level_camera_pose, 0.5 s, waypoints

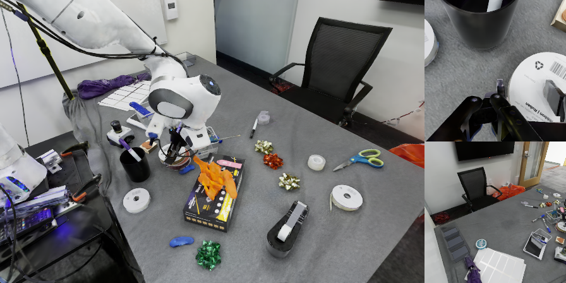R -186 559 558, -49 86 13, 15 -6 99, 51. Camera 616, -4 66 75, 100 5 0
R454640390451586513515494599051

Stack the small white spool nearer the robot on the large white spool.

R453630389453587514518494598052
